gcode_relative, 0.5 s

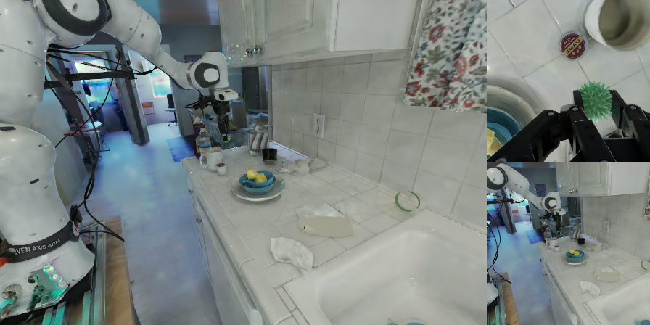R 620 246 178, 4 1 -100, 58 81 3, 31. Camera 217 -603 439, 46 80 -39, 85 -52 -7

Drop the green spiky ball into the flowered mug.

G91 G1 X-21.8 Y44.4 Z-0.1 A0.6 B1.5 C-3.0 S0.0
